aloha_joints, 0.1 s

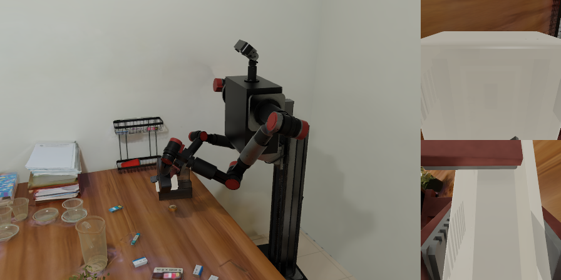R joints 96 -102 -111 -100 7 53 36, 443 -8 210, 70 49 -51, -1 -71 -70, 36. L joints -110 -117 108 -90 -23 97 -31, 473 2 203, 1 -71 -70, -1 -70 71, 61. Torso joints 651. Base. Head -6 51. Camera 654 1543 978, -24 -91 -34, -97 26 0
[-1.918, -2.038, 1.892, -1.573, -0.406, 1.684, -0.549, 0.87, 1.677, -1.783, -1.937, -1.753, 0.130, 0.934, 0.626, 0.51, 0.651, 0.000, 0.000, 0.000, -0.104, 0.891]

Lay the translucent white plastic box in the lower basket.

[-1.918, -2.038, 1.892, -1.573, -0.406, 1.684, -0.550, 0.36, 1.677, -1.783, -1.937, -1.753, 0.130, 0.934, 0.626, 0.00, 0.651, 0.000, 0.000, 0.001, -0.104, 0.888]
